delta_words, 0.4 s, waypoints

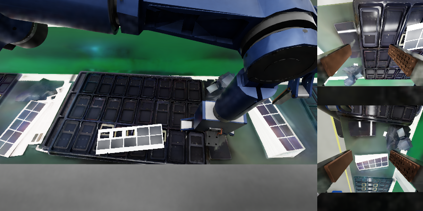R 284 306 246, 0 100 0, 0 0 100, 74. L 125 424 179, 2 98 18, -99 0 11, 74. Base. Head 0 57. Camera 533, -1 84 55, 100 1 0

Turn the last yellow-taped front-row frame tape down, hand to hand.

R tipaway 0 open 1 L right 1 up 52 away 1 tipaway 0 open 2 B500500500
